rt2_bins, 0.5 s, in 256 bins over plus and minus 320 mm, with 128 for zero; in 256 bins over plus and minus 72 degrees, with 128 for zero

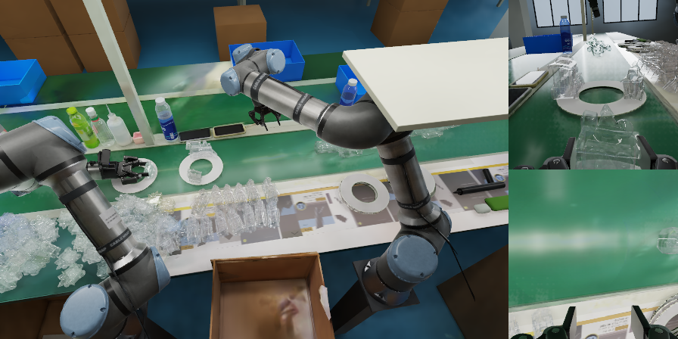R 610 -161 205, -24 -34 -91, 9 -94 33, 52. L 592 386 50, 6 -98 -20, -100 -5 -5, 57. Camera -221 47 960, 63 -10 -77, -16 -99 0

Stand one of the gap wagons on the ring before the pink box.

0 128 128 128 128 128 128 103 128 128 128 128 128 128 205
